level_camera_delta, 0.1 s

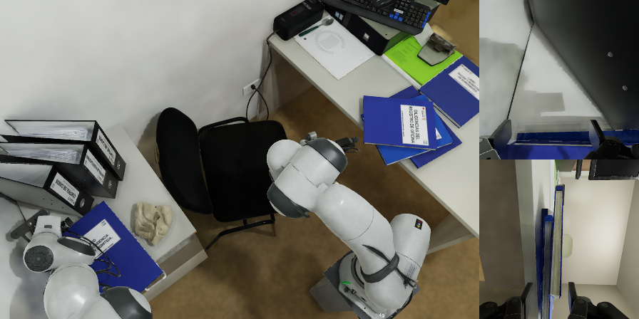R 438 1323 623, 90 1 44, 0 -100 2, 44. L -644 1308 272, -36 85 38, 73 0 68, 89. Camera 1358, 0 92 39, 100 0 0

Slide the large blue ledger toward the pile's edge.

R463490468503488501499 L492515508501501501501
